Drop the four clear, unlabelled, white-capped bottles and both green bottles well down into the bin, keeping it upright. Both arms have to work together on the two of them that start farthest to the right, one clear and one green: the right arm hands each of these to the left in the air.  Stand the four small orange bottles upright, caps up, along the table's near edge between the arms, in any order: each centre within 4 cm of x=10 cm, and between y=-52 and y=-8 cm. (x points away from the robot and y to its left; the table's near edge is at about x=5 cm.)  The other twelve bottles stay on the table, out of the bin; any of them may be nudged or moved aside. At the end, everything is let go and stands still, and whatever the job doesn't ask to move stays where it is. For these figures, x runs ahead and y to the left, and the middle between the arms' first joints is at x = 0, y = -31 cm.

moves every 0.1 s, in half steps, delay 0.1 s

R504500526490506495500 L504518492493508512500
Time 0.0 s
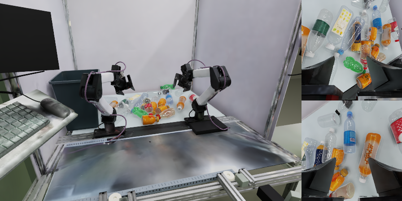C522 R548611588480554582594534500087 L451605557532551580590458490087

R509498553481512491500 L507536486487518523500
R511494577475516488500 L503554478482524535500
R512486593475520490500 L502558474481530543500
R514484591479520491500 L488554471483532545495
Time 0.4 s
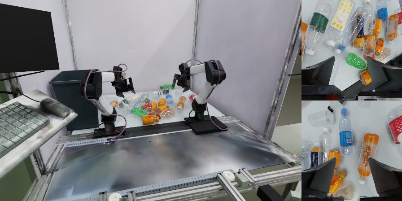C522 R548615595487565575596528492087 L452611555533560573593465487087

R516480589482520493500 L478550469485534545495
R518486591483522491500 L462548466485536545500
R523494588481522491500 L454546461485538545500
R525498586481522491500 L445546456485540543500
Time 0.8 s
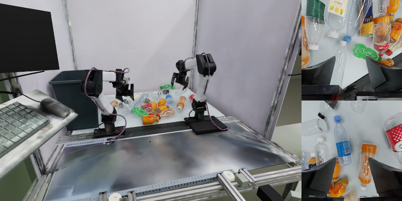C522 R550616609496575566596522481087 L449620549530573561595482475082

R525500584483522491500 L435546454485542543500
R527502584485522491500 L450536463488534531500
R525504582485522491500 L474526470491526517500
R527504584487524491500 L495518480494518508500
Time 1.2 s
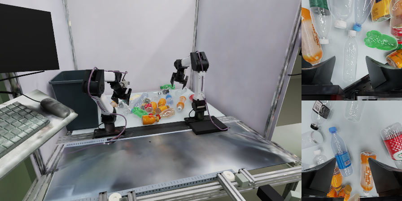C522 R552619622504582558594516471087 L441625545524581554592498462082

R529504586487524491500 L501512486496512502500
R529504580489524491500 L503508488496508500500
R529506576489524489500 L503508490496506500500
R528506566491524489500 L503506490496504500500
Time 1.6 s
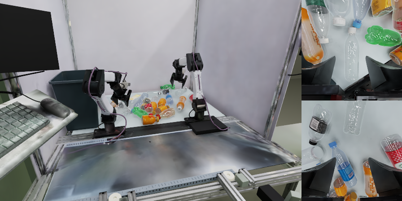C522 R553622637511585551592511462087 L440626544525582552590500457082

R526504558493522490500 L500504494
R525502546493520490500 L500502496
R524496528495516492500
R523494523497514492500
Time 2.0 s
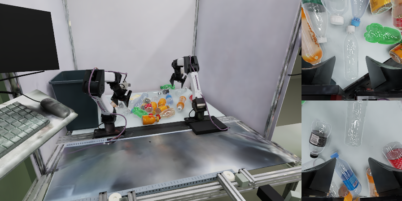C522 R555625647518587547589506454087 L441626543526583550590499456082

R523494517497514492500
R521494521499514492500
R521496521501512492500
R521498517499512492500
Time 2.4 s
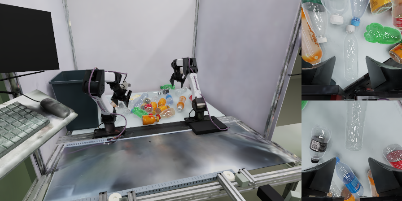C522 R556626650521587544587504451087 L441627543526583550590499456082

R521494517500512494500
R521492521500512494500
R521492515500512494500
R519490511500510494500
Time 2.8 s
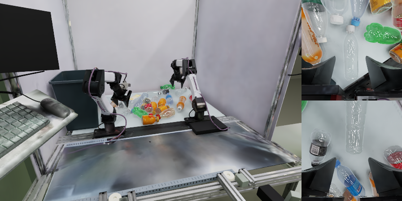C522 R556627653523587543586503449087 L441627543526583550590499456082

R518490503500508494500
R516488501502506494500
R516486503502506494500
R516486503502506494500
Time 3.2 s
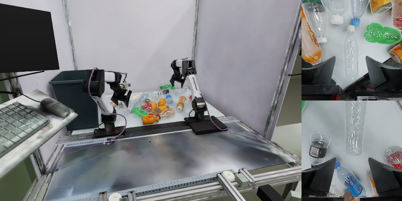C522 R557628653524588542585502448087 L441627543526583550590499456082

R512486503502506496500
R510490505
R506498502
hold
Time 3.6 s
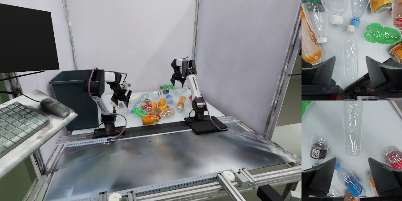C522 R558625654526586543584501446087 L441627543526583550590499456082

R498506498
R498504500
hold
hold
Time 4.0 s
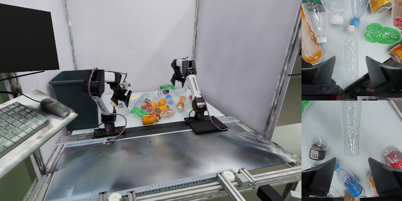C522 R559626654527587542584500445087 L441627543526583550590499456082

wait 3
R500522504502498498500 L500522500
R501544510 L500546500500498500500
R503568510500496498500 L500564502
R503578510 L501564508502496500500
R503578510 L501556518506496500500
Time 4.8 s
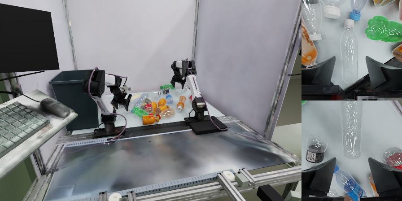C522 R559631654527587541584500445087 L440634540525585547590498456082

R503578510 L503554522508496499500
R501572508 L503550522508498499500
R501564508 L503544522508498499500
R502556506 L503534522508498499500
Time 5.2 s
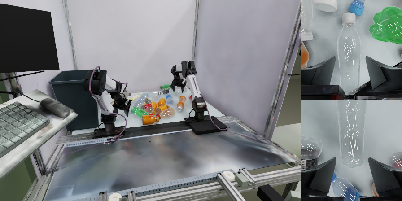C522 R559641654527587541584500445087 L440644540525585546590498457082

R502550504 L503528522510498499500
R502536502 L503516520508498499500
R504526500 L503506518508498499500
R504520498 L503498516506498500500
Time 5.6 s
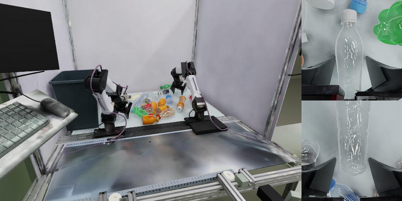C522 R559646655527586543584501445087 L440649540525584548590498457082

R504518496 L501498512
R504518494 L501500508
R504520492 L499500508
R504516492 L502502506
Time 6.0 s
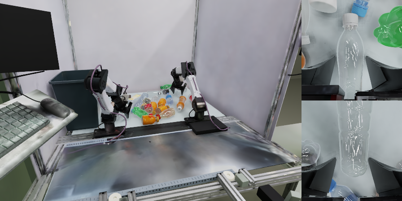C522 R559647656527586543584501446087 L440648542524583550590499457082

R504510496 L500502504
R502502500502498498460 L500500502500500500460
R500500502502500498460 L500500500500500500460
R500498500502500498460 L500500500500500500460
